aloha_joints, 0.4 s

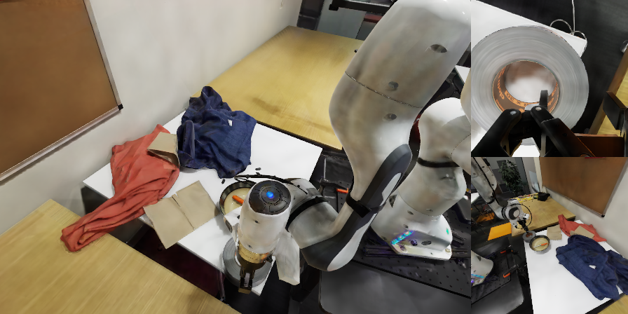R joints 26 28 5 -140 -12 168 36, 397 257 68, 0 0 -100, -9 100 0, 62. Camera 408 506 719, 15 -71 -69, -96 -28 8
[0.457, 0.486, 0.080, -2.437, -0.209, 2.927, 0.624, 0.71]

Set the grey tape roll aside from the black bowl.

[0.481, 0.557, 0.054, -2.412, -0.220, 2.977, 0.636, 0.72]
